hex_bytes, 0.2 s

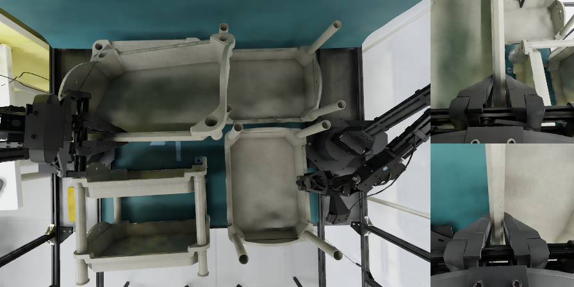R 315 748 -112, -40 91 -14, -92 -40 1, 9. L -179 450 25, 74 67 -3, -2 -3 -100, 14. Camera 857, 3 100 3, 100 -3 0

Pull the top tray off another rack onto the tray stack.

7DC79A8C68017F37D7FFF5896B98CF9C6734914FFF
